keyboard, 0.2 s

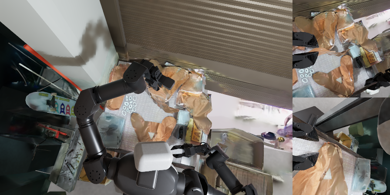R 204 1226 -58, -75 65 -13, -17 0 99, 29. L 83 877 332, 29 96 -3, -58 15 -80, 9. Camera 1368, 0 96 29, 100 0 0

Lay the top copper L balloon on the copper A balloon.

L> x9
